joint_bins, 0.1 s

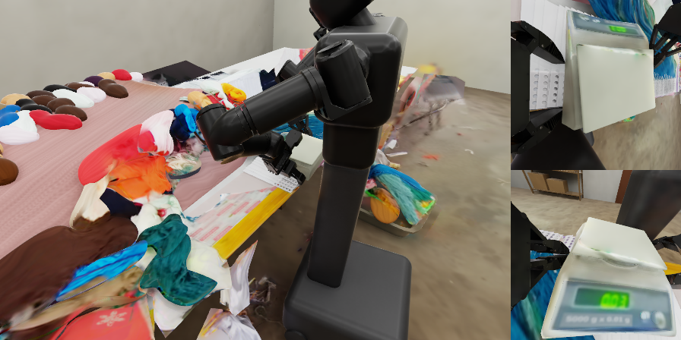R joints 94 -112 -55 -114 -31 35 69, 181 -291 74, -62 21 -75, 77 2 -63, 0. L joints 113 146 61 -121 41 33 0, 181 -60 18, -9 -59 -81, -97 23 -6, 94. Camera -113 920 736, 35 -75 -56, -91 -42 0

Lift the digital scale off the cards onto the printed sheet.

127 130 128 126 128 128 129 0 128 126 128 127 127 125 127 255
